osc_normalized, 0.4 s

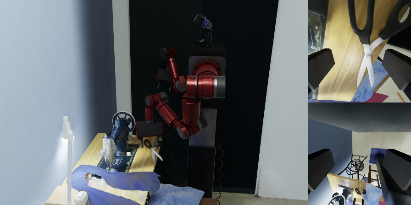R 287 -430 214, 22 -1 -97, -97 -4 -22, 78. L 307 141 47, 0 -5 -100, -93 -37 2, 78. Camera 42 1831 932, 13 -93 -34, -99 -14 0

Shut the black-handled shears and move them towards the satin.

[0.000, 0.000, 0.000, 0.000, 0.000, 0.000, -1.00, -0.036, -0.150, 0.009, -0.025, -0.039, -0.127, -0.99]
